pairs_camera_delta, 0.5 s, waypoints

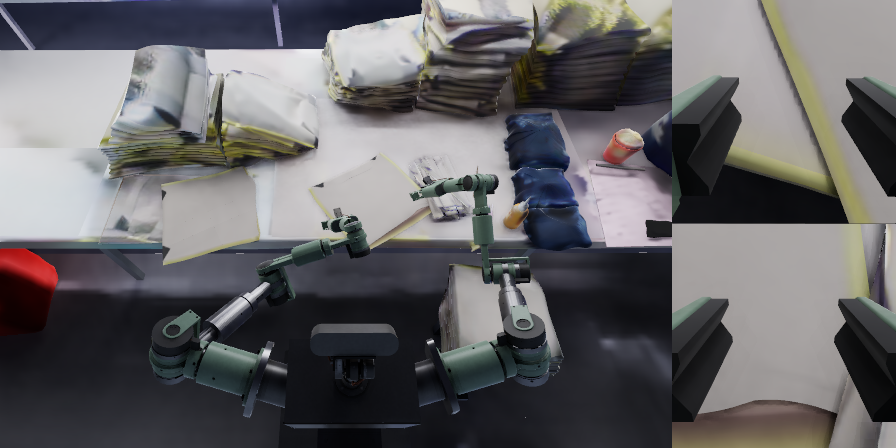R 343 -135 1519, -30 0 95, 84 -46 27, 48. L -1 -10 1441, -16 -5 99, 96 -25 14, 48. Camera 1320, 0 -52 -86

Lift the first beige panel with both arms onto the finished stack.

R: position x=+14 y=-20 z=+73 rotation rx=+0.1 ry=-0.5 rz=-0.9 grip=+2 | L: position x=+32 y=+32 z=+43 rotation rx=+0.0 ry=-1.0 rz=-1.1 grip=+2
